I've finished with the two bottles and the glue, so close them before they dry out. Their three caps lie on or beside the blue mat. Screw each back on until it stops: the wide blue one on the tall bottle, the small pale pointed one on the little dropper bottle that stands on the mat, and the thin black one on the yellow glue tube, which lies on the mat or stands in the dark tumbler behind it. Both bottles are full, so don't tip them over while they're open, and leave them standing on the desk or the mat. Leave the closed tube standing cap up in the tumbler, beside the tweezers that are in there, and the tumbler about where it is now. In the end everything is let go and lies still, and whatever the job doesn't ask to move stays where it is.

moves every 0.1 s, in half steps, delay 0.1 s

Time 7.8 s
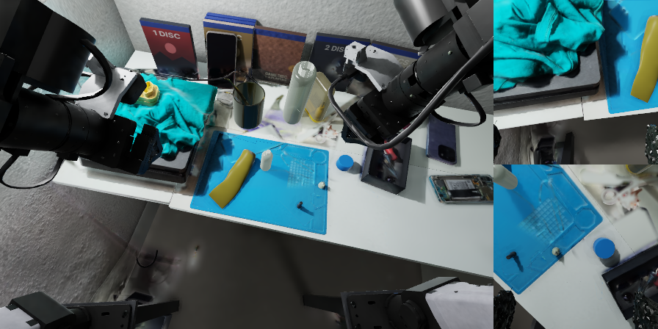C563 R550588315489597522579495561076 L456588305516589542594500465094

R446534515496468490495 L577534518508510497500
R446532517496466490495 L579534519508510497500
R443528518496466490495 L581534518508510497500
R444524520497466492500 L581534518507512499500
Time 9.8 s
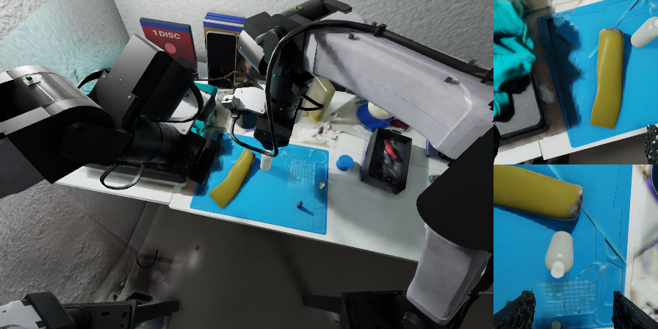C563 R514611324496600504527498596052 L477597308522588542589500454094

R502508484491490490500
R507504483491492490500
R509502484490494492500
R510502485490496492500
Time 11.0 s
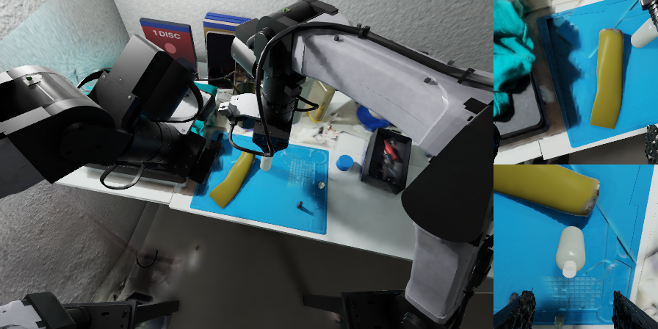C563 R515612322501600498523501597052 L477597308522588542589500454094

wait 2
R497516501
R496532498
R494548498502500501495
R492556499501500503495
R490542504505502504500
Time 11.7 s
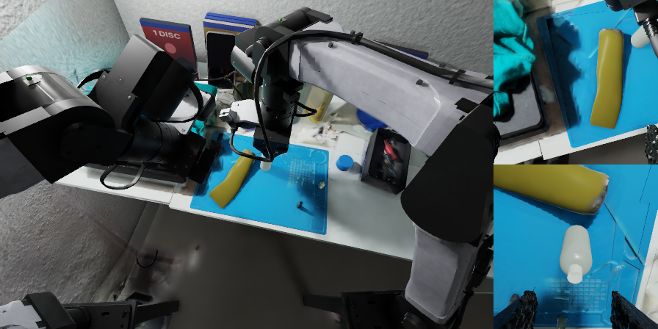C563 R515616320503600496522503597049 L477597308522588542589500454094

R487534510506502507500
R487532510506502507500
R488530508507502505500
R491528507505502504500
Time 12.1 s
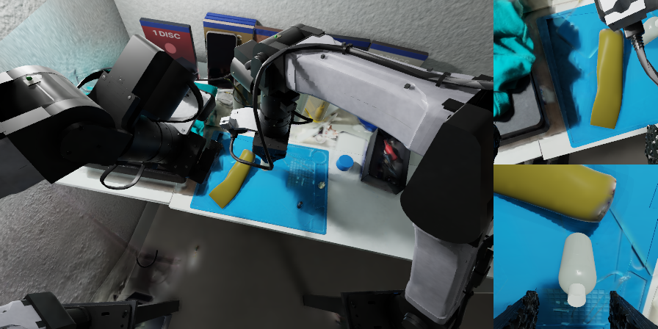C563 R515620320503600497522503598047 L477597308522588542589500454094

R491528507505502504500
R493528506505502504500
R496532505
R496526505
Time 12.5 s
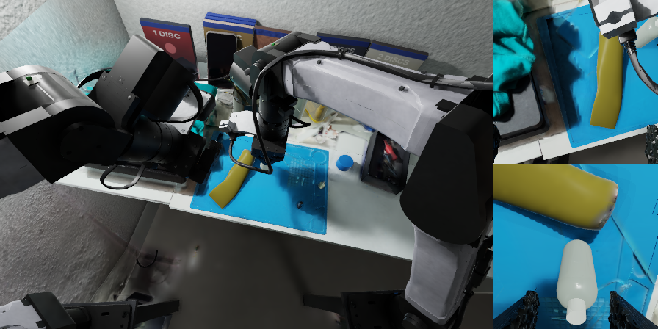C563 R514623320502600497521502598047 L477597308522588542589500454094

R493518506503504503500
R493512508503504503495
R493512506503502503495
R493512506503502503490
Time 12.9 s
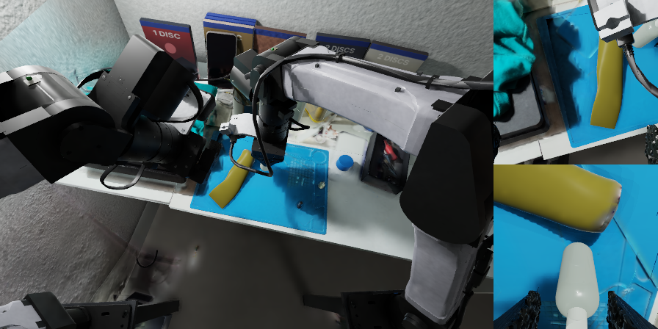C563 R514624320502600497521502598044 L477597308522588542589500454094

R493510506503502503490
R496510505503502503490
R497508501501502503490
R500506500499502502490
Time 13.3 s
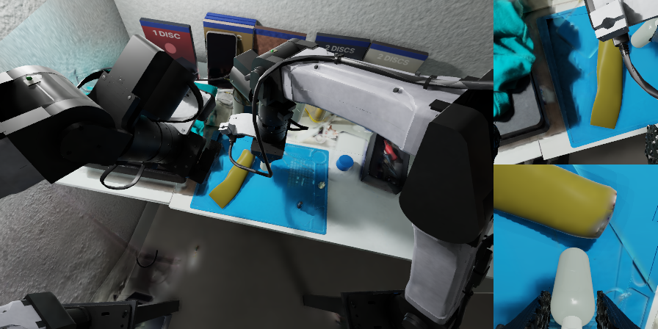C563 R514626321501600499521501598027 L477597308522588542589500454094

R500500500502502501490
R499500502502502501490
R500498500500502500495
R501498498500502500495
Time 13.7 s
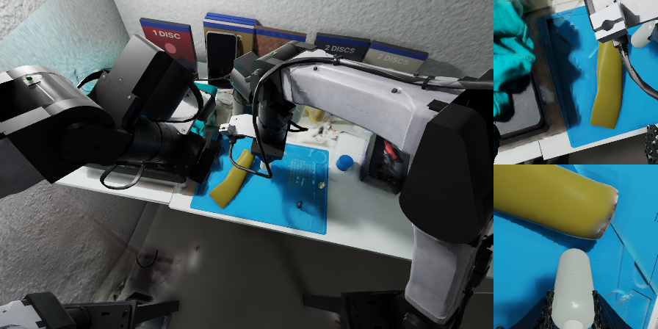C563 R514626321501600499522501598025 L477597308522588542589500454094

R501500498500502500495
R500500500500500500505
hold
hold
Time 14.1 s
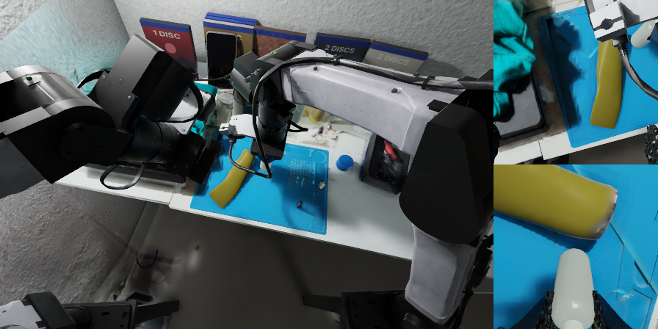C563 R514626321501600499523501597025 L477597308522588542589500454094

R508488497
R513478495
R529474486
R548472476
R558472469
R557472478
R545472490
